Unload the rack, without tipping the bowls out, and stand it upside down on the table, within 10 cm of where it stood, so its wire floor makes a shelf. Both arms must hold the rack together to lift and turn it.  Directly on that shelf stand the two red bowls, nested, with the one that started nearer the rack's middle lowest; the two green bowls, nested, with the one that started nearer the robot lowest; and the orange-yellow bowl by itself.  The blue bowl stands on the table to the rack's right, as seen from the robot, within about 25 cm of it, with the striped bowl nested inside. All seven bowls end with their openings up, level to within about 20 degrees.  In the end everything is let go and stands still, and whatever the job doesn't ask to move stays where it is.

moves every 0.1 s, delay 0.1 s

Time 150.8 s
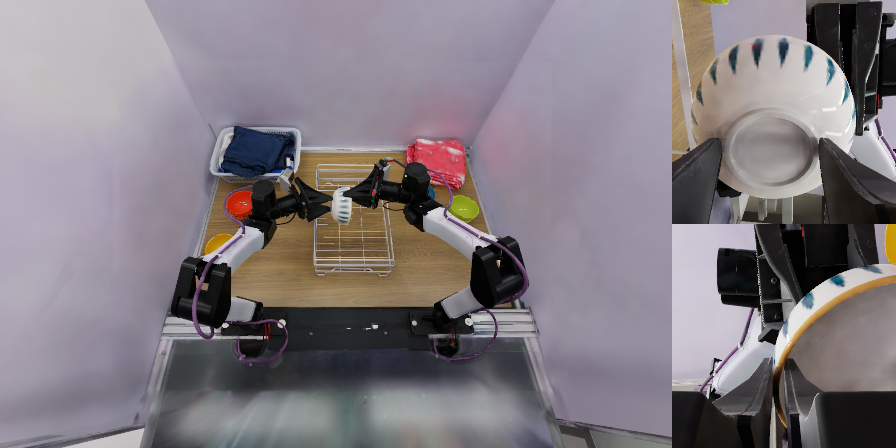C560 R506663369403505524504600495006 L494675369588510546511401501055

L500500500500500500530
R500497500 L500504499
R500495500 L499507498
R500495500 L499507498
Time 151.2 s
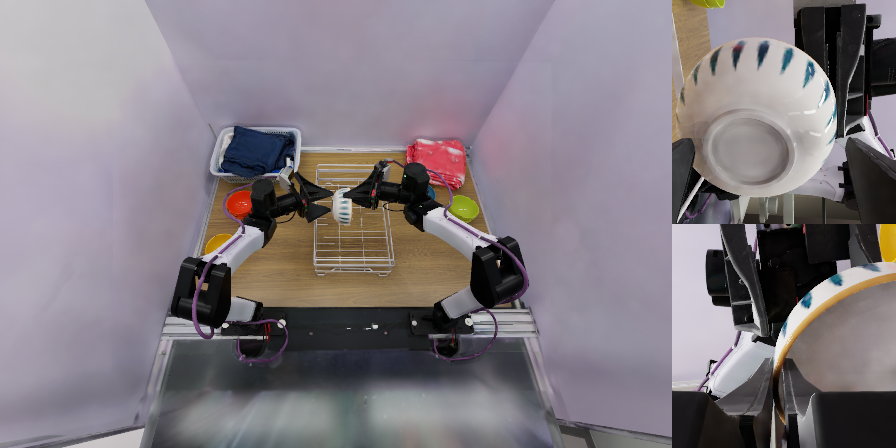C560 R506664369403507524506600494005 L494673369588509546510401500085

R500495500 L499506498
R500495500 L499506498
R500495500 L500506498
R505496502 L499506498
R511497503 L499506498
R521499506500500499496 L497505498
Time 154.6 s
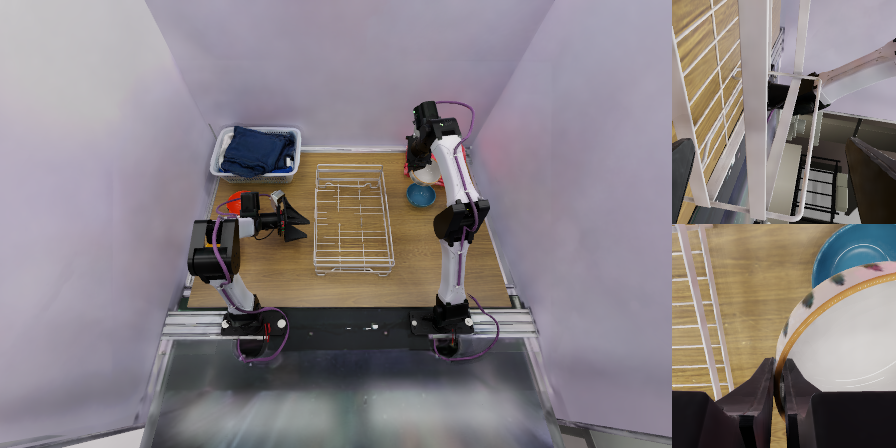C560 R565689414500590543600503494005 L475709365596519520518402506085

R523558499484498486496 L498506501503502494500
R519558498485499489496 L498506500503503494500
R517556498486499490496 L498507499502503494500
R517557496486500491496 L499509498501503494500
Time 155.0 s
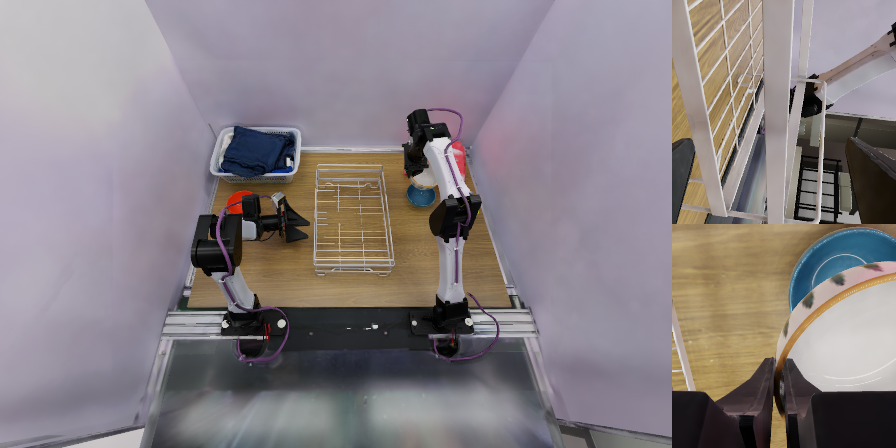C560 R568701417506593537600494496005 L475713366597515520514401503085

R516556494486500492496 L499507497500502495500
R516552490487500492496 L498504498501502495500
R516544489488500493496 L498501498502503496500
R516535489490500493496 L498501498501503497500
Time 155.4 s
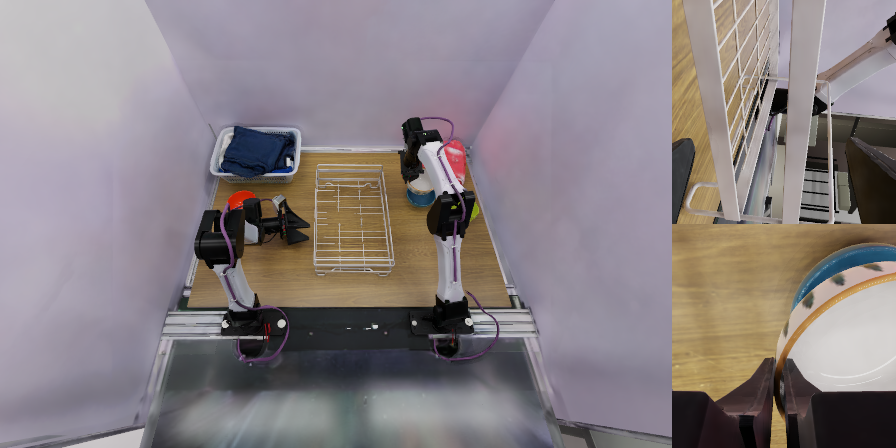C560 R568713419508594532600492497005 L475716366597512521511401503085

R516530489491500493496 L498502497500503497500
R516531487490500493496 L498502497500502497500
R517532484489500493496 L498504497499502497500
R517530484489500493496 L498504496499502497500
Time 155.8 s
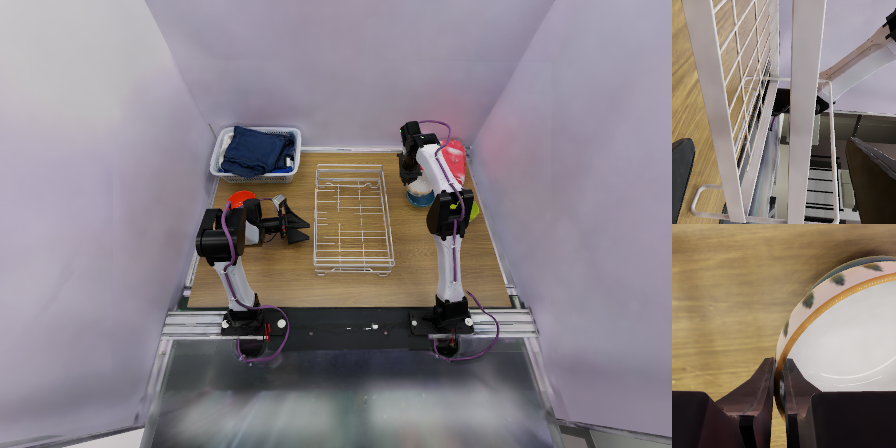C560 R568716420508594533600492497005 L475717366597511521511401502085

R517531484489500493496 L498504497499503497500
R517527483490500494496 L498502497499503497500
R517527483490500494496 L498503496499503497500
R517526482489500493496 L498504497499502497500
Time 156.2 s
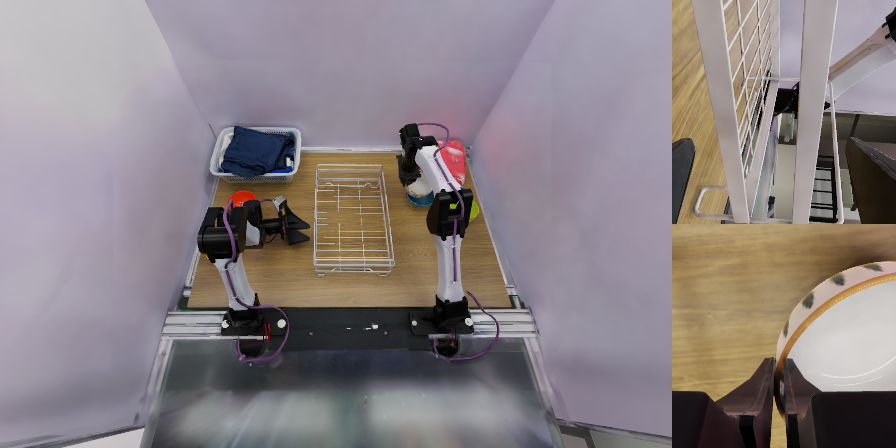C560 R568720421508594532600492497005 L475718367597510520509400502085

R516520483490500494496 L498504496499502498500
R515518484491500494496 L498503496499502498500
R515518483491500494496 L498501496
R515518483490500494496 L498500497
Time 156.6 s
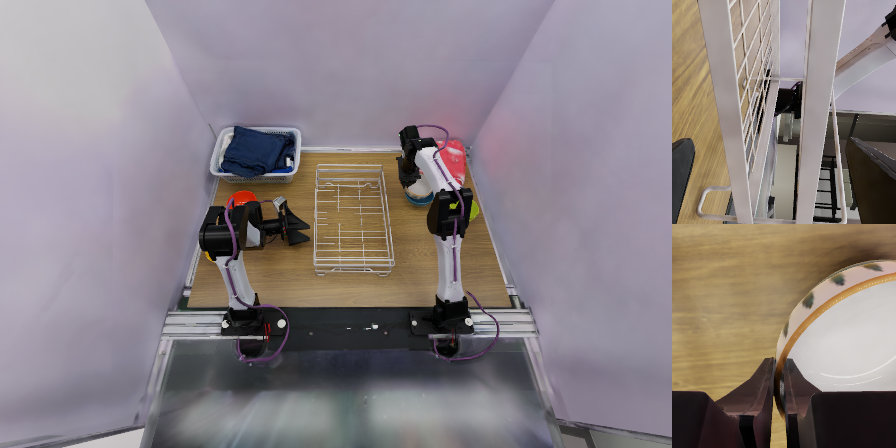C560 R568721421509594532600492497005 L475718367598509520509400501085

R515517482490500494496 L498501496499502498500
R515516481490500494496 L498502496498502498500
R514515482490500494496 L498502497498502499500
R511514483491500495496 L498501498
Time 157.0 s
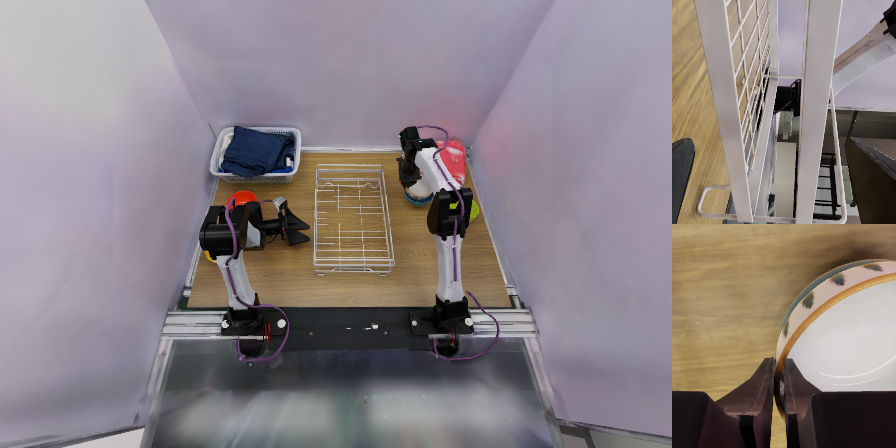C560 R570722420511595531599490497005 L475719366598508519508400502085

R506509488493500497496
R502506493496500499496
R500504496
L500498502
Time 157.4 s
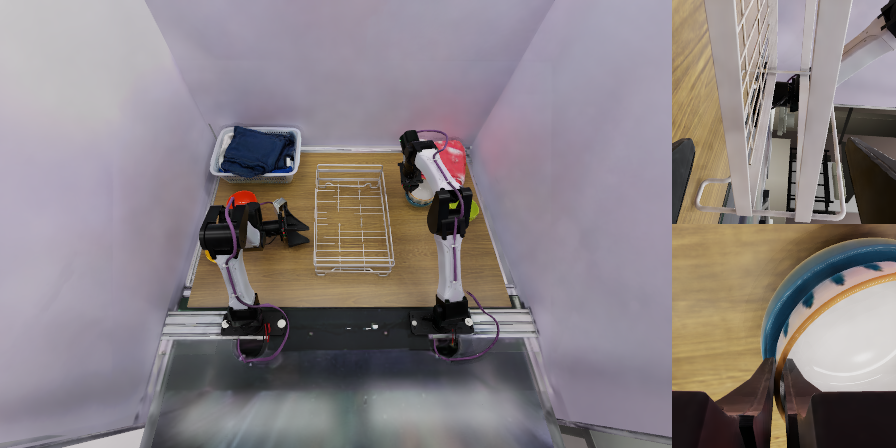C560 R572725417514596524599486498005 L475719365598508518507400504085

L500498502
L500497503
R499500500500500500540 L500497503
R500500500500500500540 L500497503
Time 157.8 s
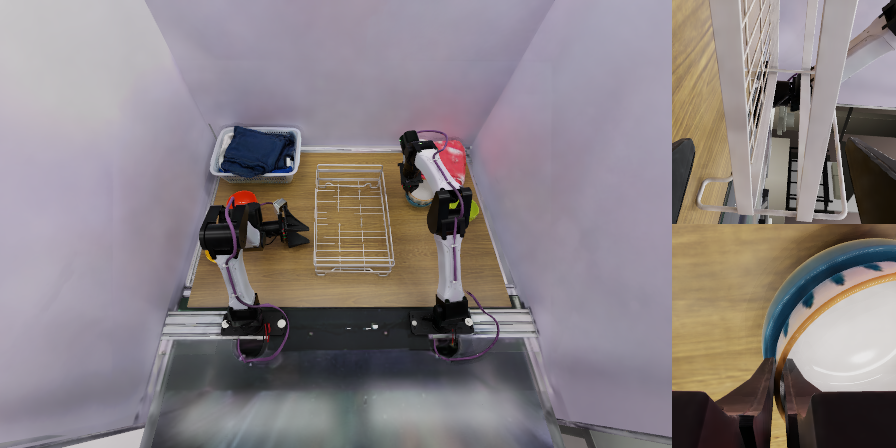C560 R572725416514596524599486498008 L475720365598508518507400504085

R499499500500500500540 L500497502
R498500500500500501540 L500497501
R498500500500500501540 L500498501
R498500501500500501526 L500498501
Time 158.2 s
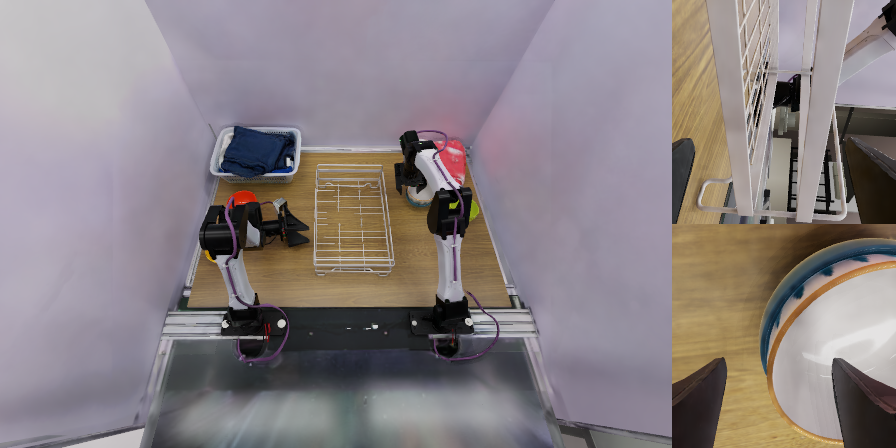C560 R573725416515596524599485498071 L475719365598508518507400504085

R498500501
R498500501
R498499501
R498499502
R498499502
R498499502
R498497502
R498495502
R497488501
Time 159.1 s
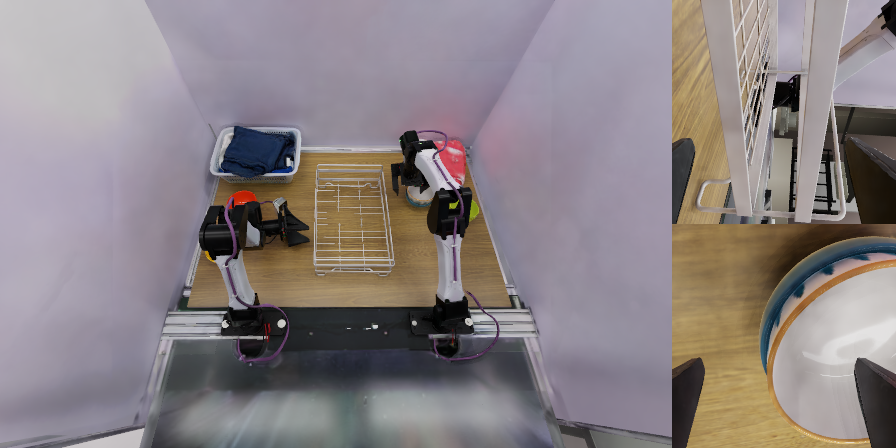C560 R573725416515596523599485498085 L475719366598508518507400503085

R497482499
R496470495501500502500
R495462491501500503500
R492457485501500508500
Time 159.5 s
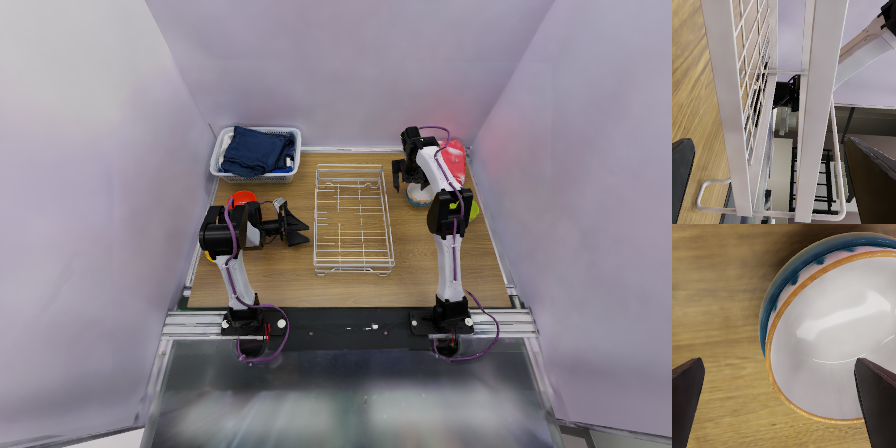C560 R572720416514596525599486498085 L475719366598508518507400503085

R491451481501500512500
R489450475502501519500
R489444473504502524500
R489443471505503528500
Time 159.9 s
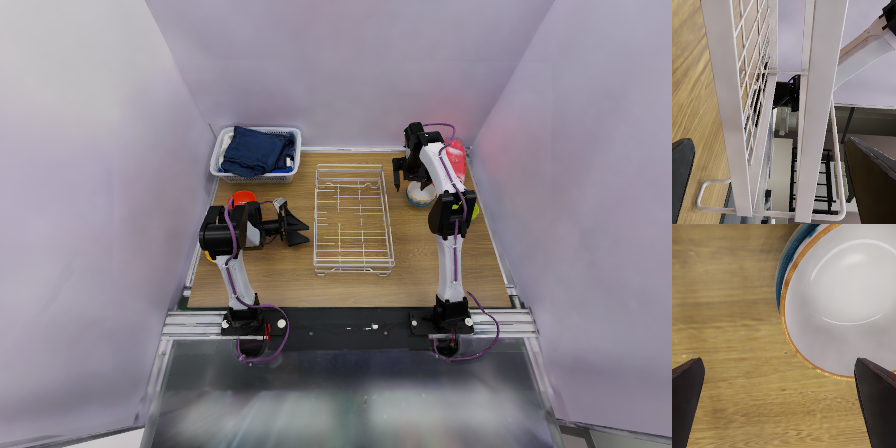C560 R570713412504598521600496499085 L475719366598508518507400503085

R487449470504503529500
R483461470502502531500
R480471470500501531500
R478477470501501532500
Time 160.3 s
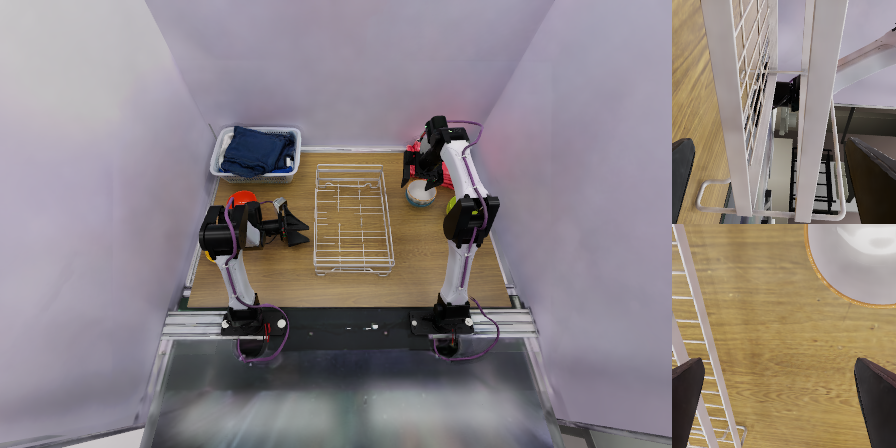C560 R569700402478595522597524494085 L475719366598508518507400503085

R478477471503501533500
R477478470505501533500
R477478472506501533500
R476479473507501533500
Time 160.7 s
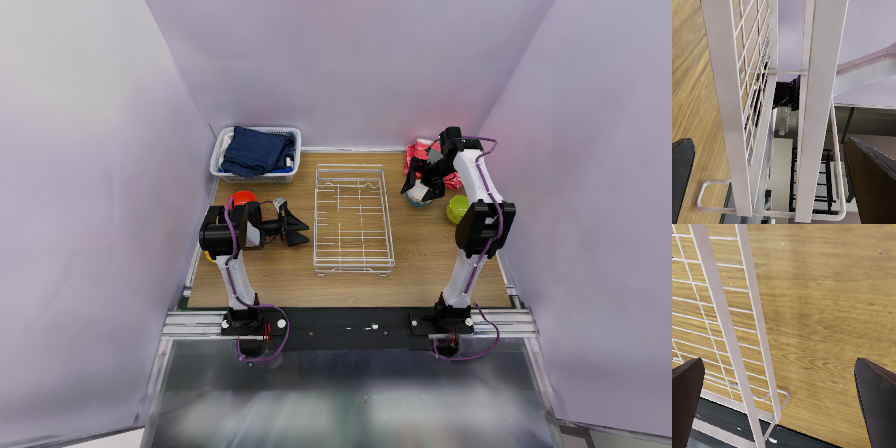C560 R566698391454587519587549489085 L475719366598508518507400503085

R476481473507501534500
R477482472506501534500
R478481472506500534500
R478480472507500534500
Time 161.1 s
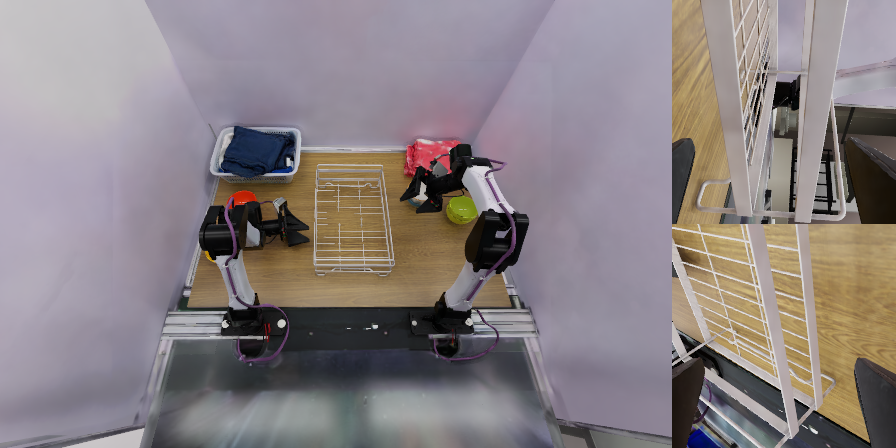C560 R562698382435573521572568486085 L475719366598508518507400503085

R479480471507500534500
R479480470507500534500
R481479471507500534500
R483484475507500531500
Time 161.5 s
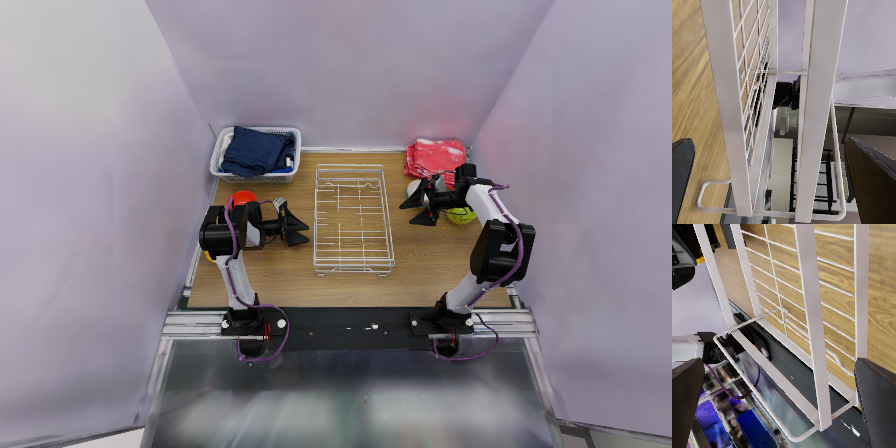C560 R557697371417550523547587484085 L475719366598508518507400503085

R485488478507500529500
R489497485508499524500
R491503491509499520500
R494509496510498516500
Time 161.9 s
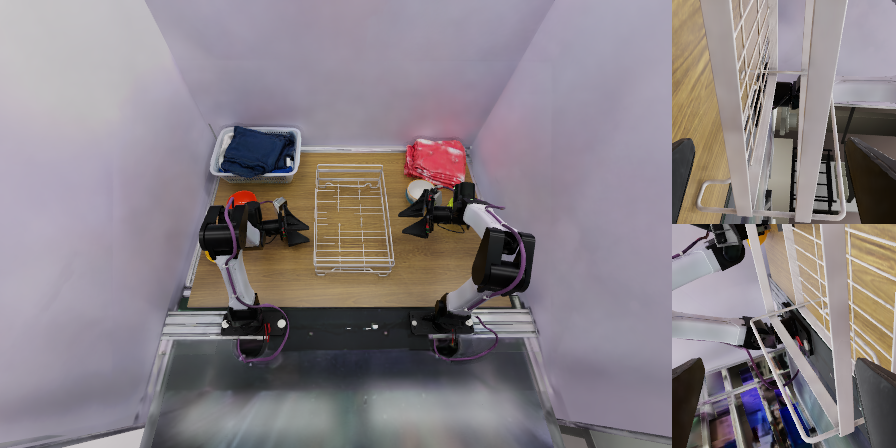C560 R554700366409533526529594483085 L475719366598508518507400503085

R495515498509498514500
R496519499508498513500
R497524499507498512500
R498514498506497510500
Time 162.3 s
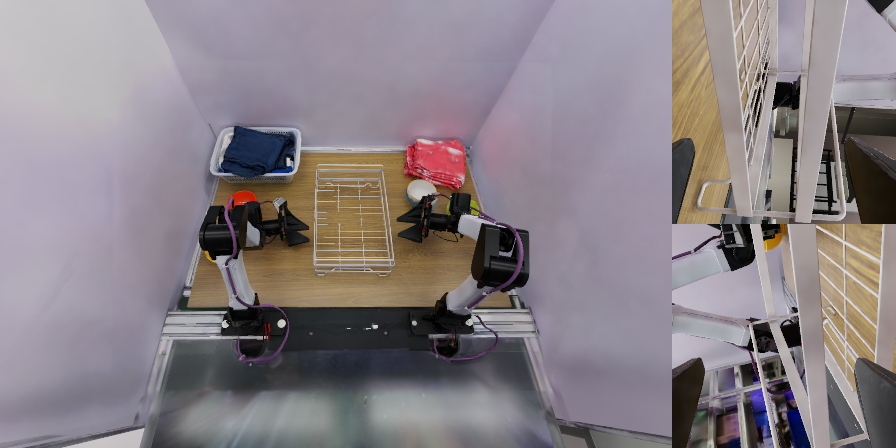C560 R553708366407522528519597486085 L475719366598508518507400503085

R498510498508497509500
R498507497508497508500
R497510494506497508500
R498507493504497507500
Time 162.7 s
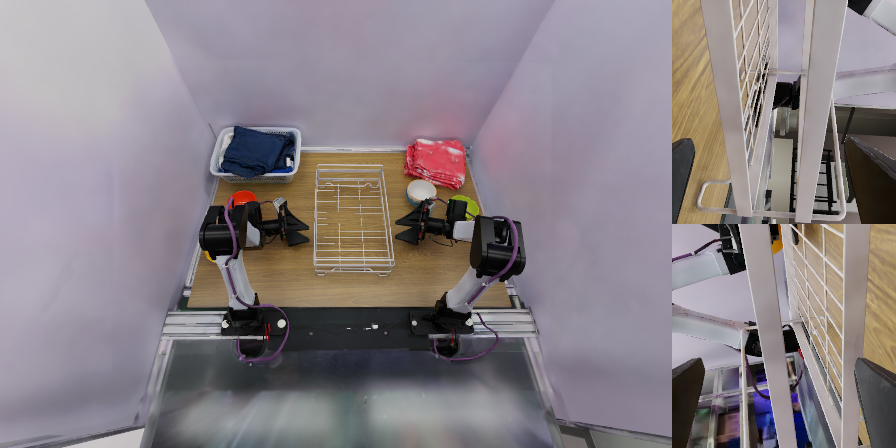C560 R553713367406517529515598489085 L475719366598508518507400503085

R498504493505497506500
R498501492505496506500
R497503490504496505500
R497505489503496505500
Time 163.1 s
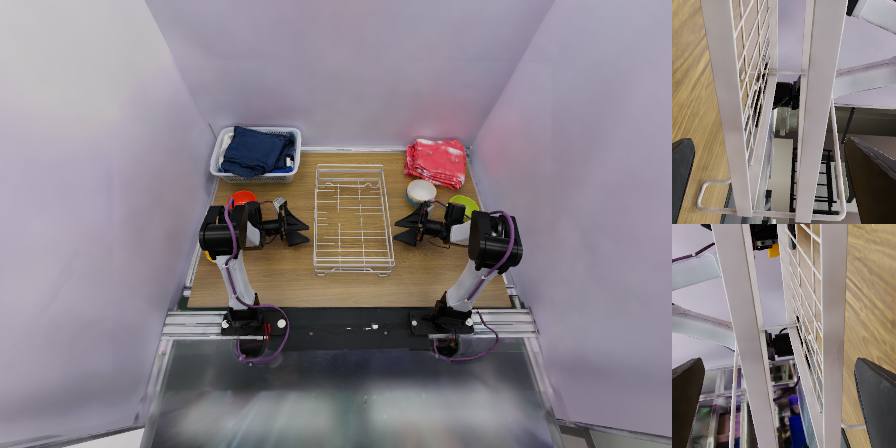C560 R553716368406514530512599491085 L475719366598508518507400503085

R497503489503496505500
R497504489503496505500
R497504489503496505500
R497501488503496504500
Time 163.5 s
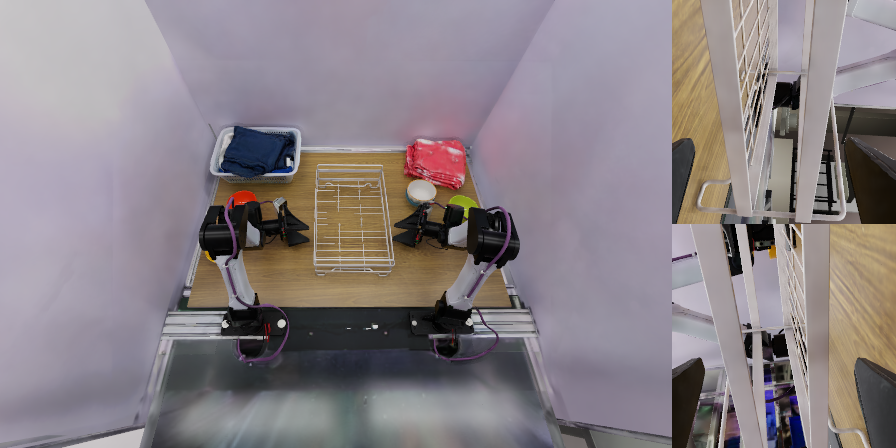C560 R553719369405512530510599492085 L475719366598508518507400503085

R497498488502496504500
R497495488502496503500
R497496488502496503500
R497497487501496503500
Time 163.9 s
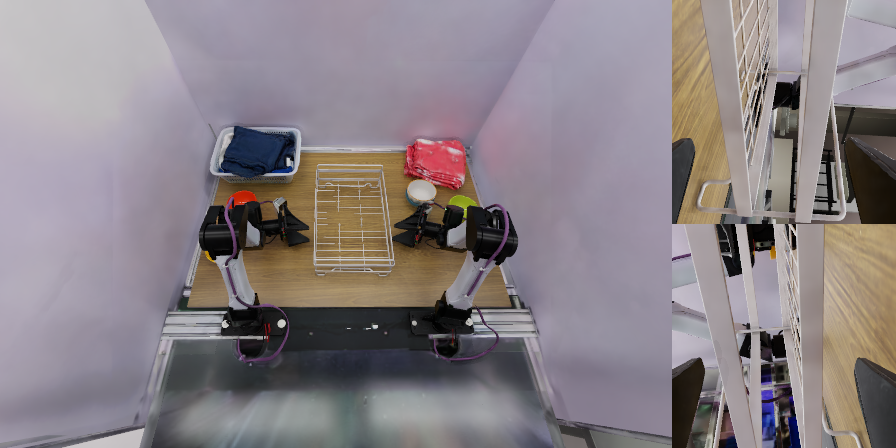C560 R553719369405510530509599493085 L475719366598508518507400503085

R497497487501497503500
R497498489500497502500
R498498493
R499498498
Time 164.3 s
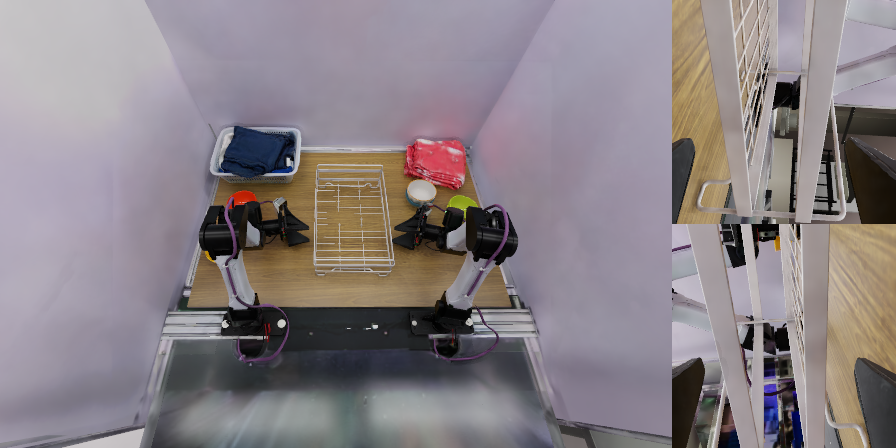C560 R552719366404508528506600493085 L475719366598508518507400503085

hold
hold
hold
hold
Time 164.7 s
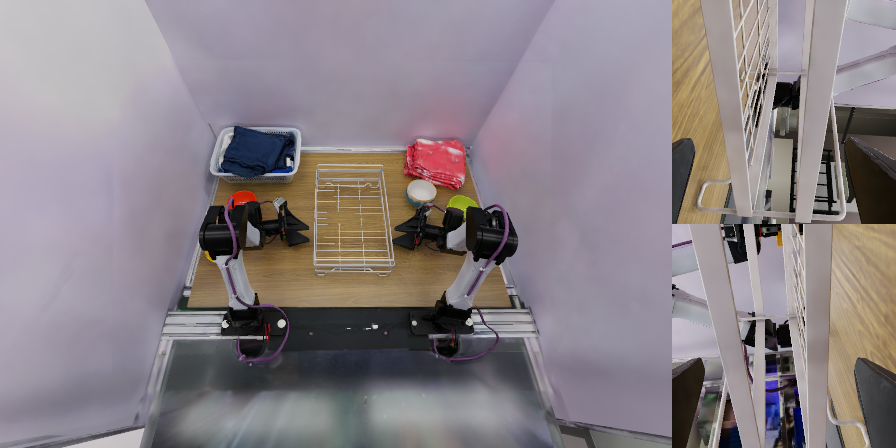C560 R552719366404508527506600493085 L475719366598508518507400503085

hold
R500498502
R500498502
R500498502
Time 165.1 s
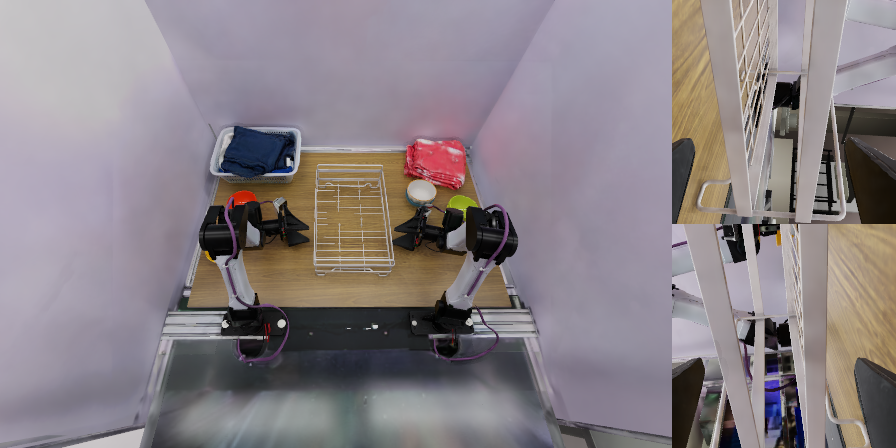C560 R552719365404508527506599492085 L475719366598508518507400503085

R497497504502499500500 L504501500500501499500
R493497506502497501500 L507502501500502499500
R485498508502494501500 L516503501500506499500
R479499509501492501500 L522506501499508499500
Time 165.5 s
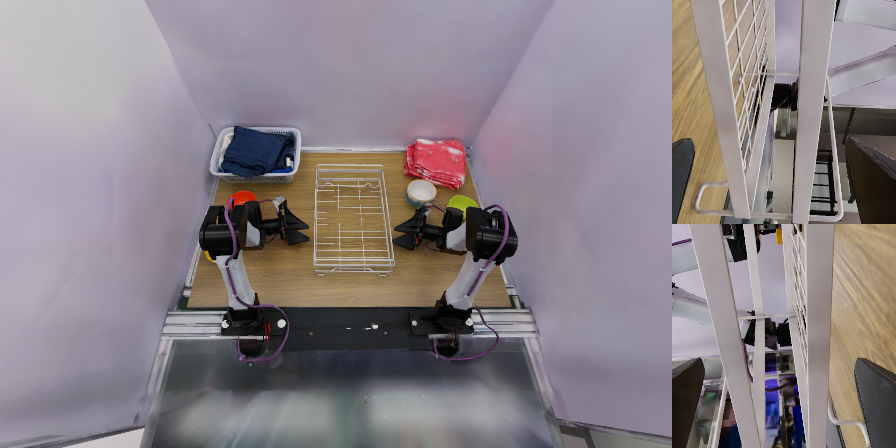C560 R551718365404508526506600494085 L475717366598507518507400501085

R481501509500493501500 L522508500498508499500
R484503508499494501500 L521509498497508499500
R487504508498495501500 L517509497496506499500
R488504508498495501500 L516509498497506499500
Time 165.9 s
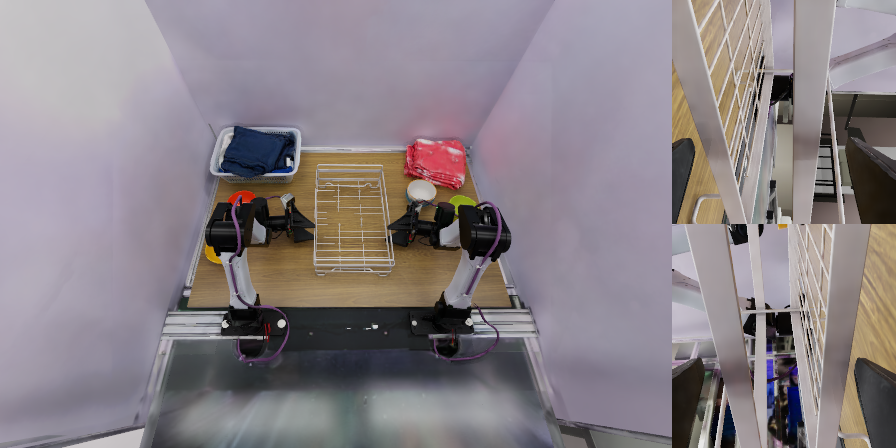C560 R545717367402507518506600496085 L481717368599506511506400499085

R488504507498495501500 L515509497497506499500
R490505505498496501500 L514509497497506500500
R491505505498496501500 L513508497497506500500
R491505505498496501500 L513509497496505500500
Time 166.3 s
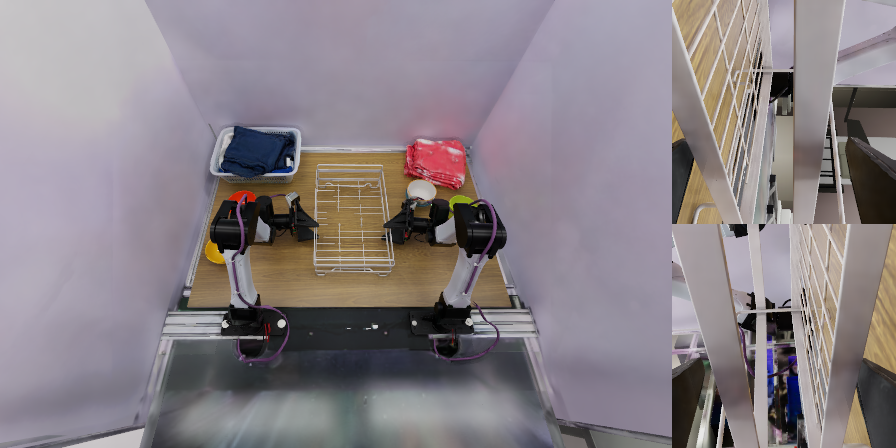C560 R541717368401506513506600496085 L484717368600505507505400498085

R491505505499496501500 L513510495496505500500
R493505504498497501500 L511510495496505500500
R496505503 L507510495496504500500
R498505503 L504510496496502500500
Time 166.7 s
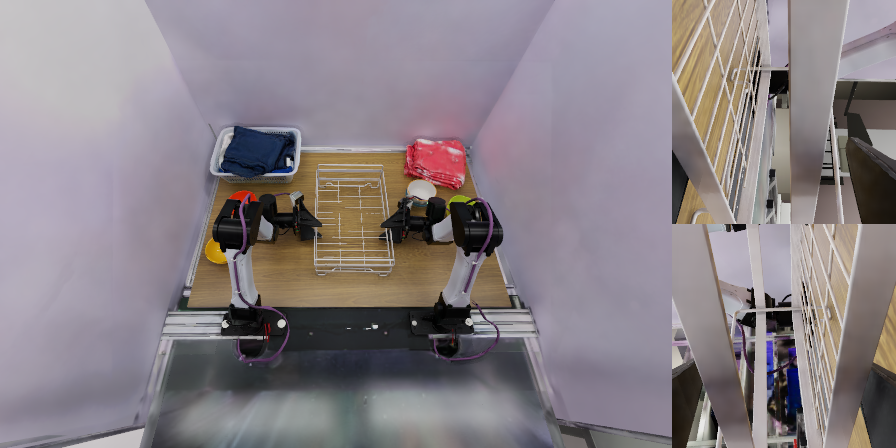C560 R539717368401506510506600497085 L486717368600505505505400498086

R499504503 L504510496496502500500
R499504504 L504510496496502500500
R499505503 L504510496497502500500
R499504503 L503509496497502500500
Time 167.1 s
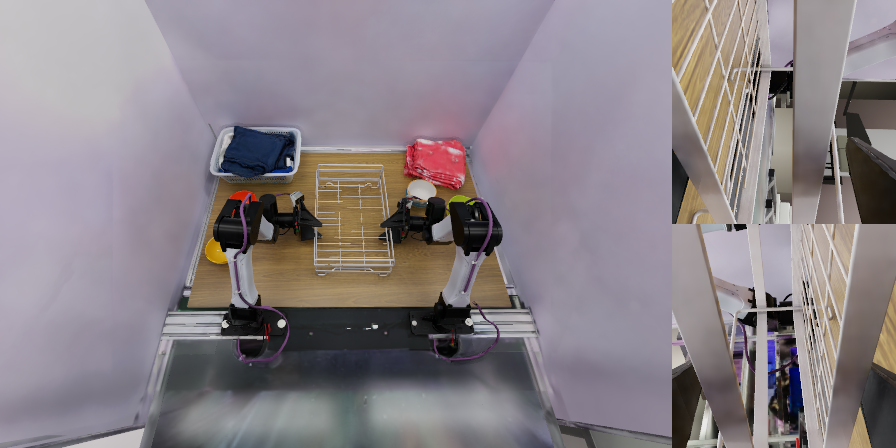C560 R539718369401506510505600496085 L487718368600505504505400500086

R499503501 L502505496
L501501498
hold
hold
